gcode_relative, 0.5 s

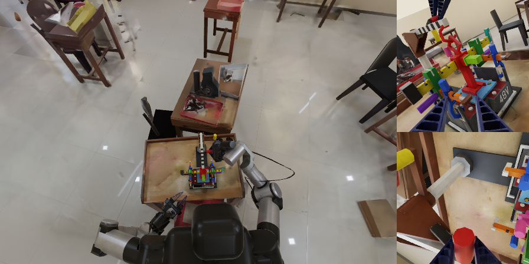R 522 -56 265, 43 31 -85, -89 0 -45, 21. L 285 119 169, 70 -71 5, -65 -66 -38, 32. Camera 51 19 1338, 50 -1 -87, -4 -100 -2

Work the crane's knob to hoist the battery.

T1 G91 G1 X-1.3 Y-0.3 Z-7.2 A0.0 B0.0 C0.0 S18.5
T2 G91 G1 X0.0 Y0.0 Z0.0 A0.0 B0.0 C0.0 S32.6
